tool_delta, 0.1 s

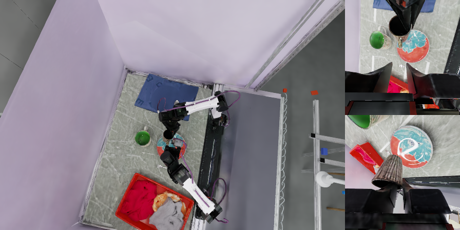R -6 1261 238, -25 91 -34, 72 41 56, 14. L -26 1200 117, -15 72 68, 96 27 -7, 42. Camera 1460, 0 96 28, 100 0 0

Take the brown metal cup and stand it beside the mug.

R500497501501500500486 L500500500500500500501
